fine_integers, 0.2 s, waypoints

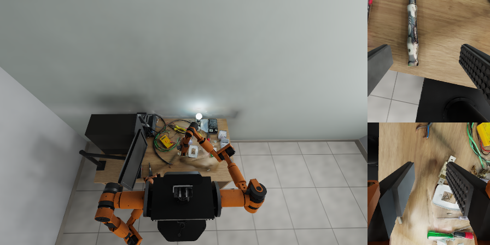R 387 1 243, -2 16 -99, 99 16 0, 36. L 247 247 78, 42 8 -91, 22 -98 1, 70. Camera -101 5 1530, 52 -2 -86, -2 -100 1
38746,67,24269,-19599,-22929,-1585,3605,24740,24745,7751,-30139,-3371,-6722,7034

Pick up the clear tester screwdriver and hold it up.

38993,26,23868,-19956,-22559,-1687,3718,24694,25083,7468,-30080,-3349,-6650,7232
